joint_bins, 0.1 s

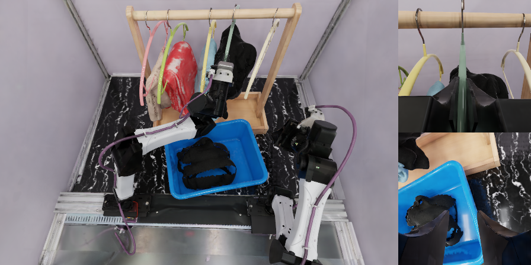R joints -16 38 59 -56 -22 13, 198 -287 285, 84 14 -52, -8 -92 -39, 40. L joints -59 110 93 58 -38 30, 376 -81 480, 83 -18 53, -19 -98 -2, 11. Camera -194 -18 972, 50 3 -87, 3 -100 -1

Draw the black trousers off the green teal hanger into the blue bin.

128 128 128 128 128 128 115 126 125 125 132 126 131 0
